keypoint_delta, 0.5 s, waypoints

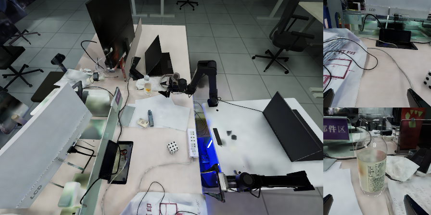R -5 849 770, -98 9 16, 16 0 99, 87. L 220 801 83, -99 12 -1, -1 -6 100, 88. Camera 945, 0 83 56, 100 0 0

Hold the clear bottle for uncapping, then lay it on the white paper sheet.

R395507517499500495501500504 L500500500
